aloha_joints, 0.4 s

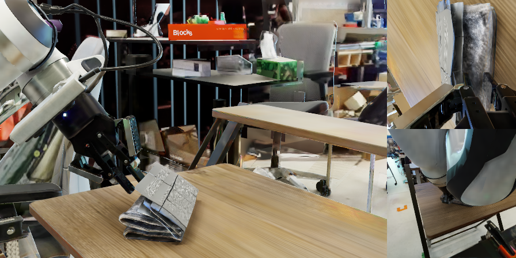R joints 81 47 -51 -130 -25 167 20, 540 185 58, 47 -44 -76, -56 52 -65, 22. Camera 213 -483 296, 54 82 -20, 83 -55 0
[1.413, 0.819, -0.888, -2.272, -0.441, 2.913, 0.341, 0.25]

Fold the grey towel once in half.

[1.412, 0.809, -0.885, -2.274, -0.443, 2.908, 0.336, 0.27]
